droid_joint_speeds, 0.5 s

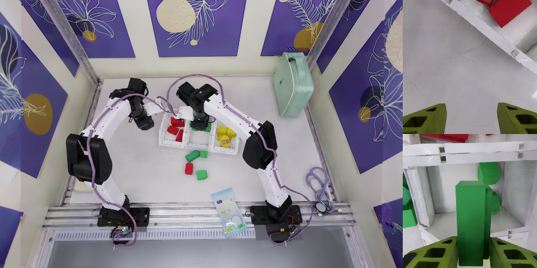R joints 44 125 122 -77 10 -36, 355 -10 145, 24 0 -97, 95 -20 23, 23. L joints -11 99 84 -57 1 52, 381 230 135, 28 -6 -96, -86 -47 -22, 40. Camera -164 -11 946, 50 0 -86, -1 -100 -1

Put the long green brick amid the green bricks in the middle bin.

[0.00, -0.01, -0.07, 0.03, -0.01, 0.01, 0.89, 0.00, 0.00, 0.00, 0.00, 0.00, 0.00, 0.57]
